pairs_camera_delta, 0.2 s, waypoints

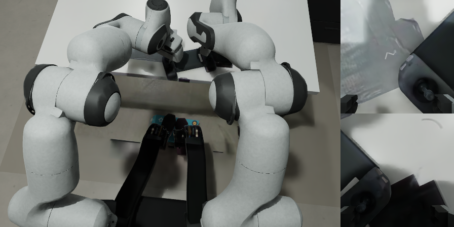R 182 -296 1150, -2 40 92, 51 -79 35, 78. L -44 -243 1123, -1 40 92, 86 47 -19, 78. Camera 981, 1 -40 -92

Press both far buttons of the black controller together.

R: position x=+2 y=+3 z=+0 rotation rx=-0.3 ry=+0.1 rz=-0.1 | L: position x=+0 y=+2 z=-1 rotation rx=-0.1 ry=+0.0 rz=-0.1
